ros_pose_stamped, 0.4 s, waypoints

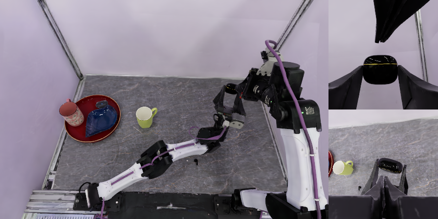R 335 -238 420, 87 20 -46, 8 -96 -26, 0. L 362 -234 364, 61 -22 76, -20 -97 -12, 54. Camera -101 24 939, 54 0 -84, 2 -100 1
right_pose: {position: {x: 0.3354, y: -0.2378, z: 0.4200}, orientation: {x: -0.854, y: 0.031, z: -0.502, w: 0.133}}
right_gripper: {position: 0.0000}
left_pose: {position: {x: 0.3618, y: -0.2343, z: 0.3636}, orientation: {x: 0.332, y: -0.090, z: 0.936, w: 0.073}}
left_gripper: {position: 0.0542}

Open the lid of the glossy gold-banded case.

right_pose: {position: {x: 0.3384, y: -0.2344, z: 0.4141}, orientation: {x: -0.855, y: 0.034, z: -0.501, w: 0.132}}
left_pose: {position: {x: 0.3611, y: -0.2306, z: 0.3710}, orientation: {x: 0.330, y: -0.085, z: 0.937, w: 0.074}}
left_gripper: {position: 0.0309}
